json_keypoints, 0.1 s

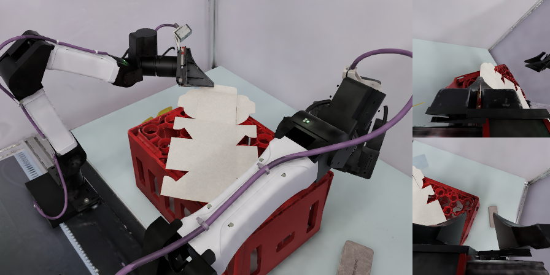R 347 -257 333, 80 27 -54, 34 -94 3, 72. L 393 174 267, 77 -63 -6, -47 -63 62, 1. Camera -179 -491 817, 49 58 -65, 77 -64 1
{"right": {"points": [251.5, -289.6, 397.8, 331.6, -213.9, 331.5, 362.9, -300.7, 334.5]}, "left": {"points": [301.0, 250.5, 274.1, 388.7, 168.0, 273.3, 398.3, 180.9, 260.6]}}

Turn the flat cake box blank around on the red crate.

{"right": {"points": [240.1, -249.9, 390.0, 325.7, -184.7, 321.8, 348.1, -267.1, 324.7]}, "left": {"points": [259.5, 233.1, 275.5, 363.2, 172.0, 273.8, 370.6, 188.0, 264.3]}}
